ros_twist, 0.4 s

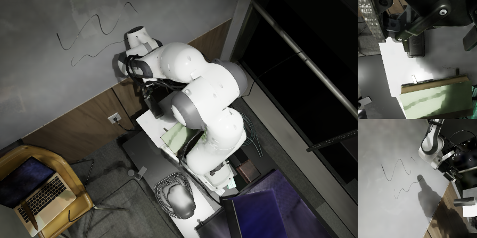R 363 31 195, -53 7 -85, -6 -100 -4, 89. Camera -71 216 1308, 25 -17 -95, -56 -83 0

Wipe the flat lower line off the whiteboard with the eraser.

twist: {linear: {x: 0.010, y: 0.036, z: -0.085}, angular: {x: -0.04, y: 0.17, z: 0.06}}
gripper: {position: 0.089}
